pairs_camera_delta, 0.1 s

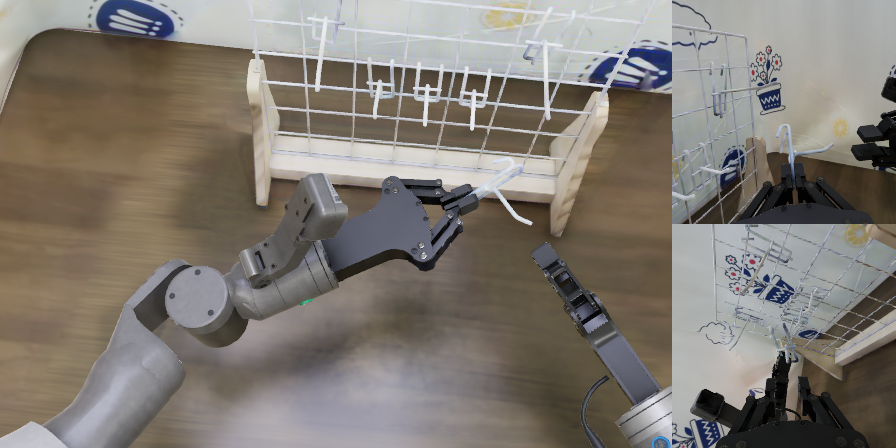R 183 31 720, -49 -79 37, 33 22 92, 21. L 119 -24 755, 92 -39 -2, 35 84 -42, 4. Camera 905, 0 -43 -90

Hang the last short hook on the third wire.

R: position x=-6 y=-8 z=+4 rotation rx=+0.4 ry=+0.0 rz=+0.0 grip=+1 | L: position x=-2 y=-1 z=+0 rotation rx=-0.1 ry=+0.0 rz=-0.3 grip=-4
